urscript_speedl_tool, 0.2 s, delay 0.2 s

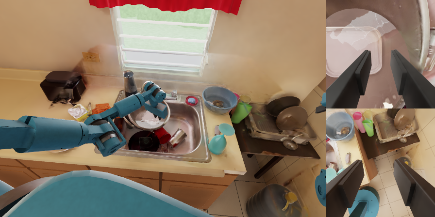R 586 374 377, 14 86 49, 93 6 -37, 40. L -11 747 672, 13 97 22, 84 1 -55, 26. Base. Head 22 45. Camera 765, 2 70 71, 100 -3 0

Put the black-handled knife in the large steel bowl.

speedl(in_tool([0.000, 0.000, 0.000, 0.00, 0.00, 0.00]), a=5) # right
rq_move(117) # right
speedl(in_tool([-0.101, -0.023, -0.219, 0.02, -0.03, -0.27]), a=5) # left
rq_move(164) # left
set_base([0.000, 0.000, -0.01])
set_head([0.00, 0.00])
